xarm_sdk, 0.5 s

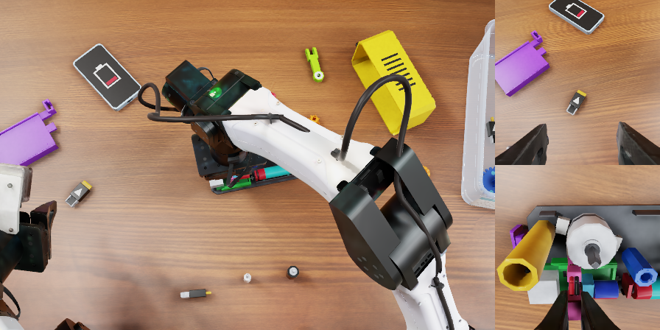R 296 48 51, 1 2 -100, 19 -98 -1, 8. L 200 307 185, 70 -10 -70, -14 -99 1, 44. Camera 19 35 906, 31 -2 -95, -1 -100 1
right.set_servo_cartesian([295.9, 48.5, 51.0, -179.1, -0.5, 10.7])
right.set_gripper_position(71)
left.set_servo_cartesian([199.7, 306.8, 184.9, 179.5, -45.2, -7.5])
left.set_gripper_position(391)

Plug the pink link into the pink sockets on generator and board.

right.set_servo_cartesian([297.0, 49.3, 49.3, -179.1, -0.6, 10.7])
right.set_gripper_position(204)
left.set_servo_cartesian([199.7, 306.8, 185.0, 179.4, -45.3, -7.5])
left.set_gripper_position(390)
